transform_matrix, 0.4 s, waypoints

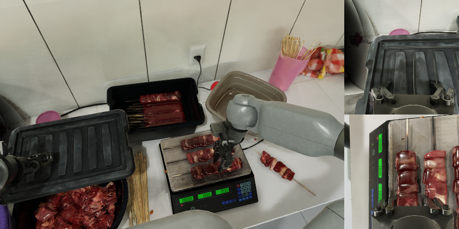R 375 -314 123, -12 14 -98, 99 -3 -13, 45. L 520 288 241, 59 -2 -81, -4 -100 0, 83. Camera 72 -49 972, 56 -16 -81, -26 -96 0
right matrix: 0.051 0.992 -0.119 0.375 0.989 -0.033 0.145 -0.314 0.140 -0.125 -0.982 0.123; gripper: 0.045
left matrix: 0.809 -0.036 0.587 0.520 -0.031 -0.999 -0.019 0.288 0.587 -0.002 -0.810 0.241; gripper: 0.083

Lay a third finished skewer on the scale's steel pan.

right matrix: 0.051 0.991 -0.121 0.375 0.989 -0.033 0.146 -0.314 0.141 -0.127 -0.982 0.128; gripper: 0.057
left matrix: 0.809 -0.046 0.586 0.559 -0.037 -0.999 -0.027 0.228 0.587 0.000 -0.810 0.234; gripper: 0.066
